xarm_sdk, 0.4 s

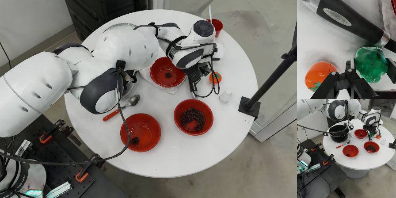R 803 -154 30, 21 0 -98, 18 98 3, 52. Camera 181 -385 950, 35 30 -89, 65 -76 0
arm.set_servo_cartesian([803.0, -153.7, 30.4, 178.1, 12.0, 169.4])
arm.set_gripper_position(498)

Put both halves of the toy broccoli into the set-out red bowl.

arm.set_servo_cartesian([800.3, -152.9, 56.7, 178.0, 11.8, 169.4])
arm.set_gripper_position(105)
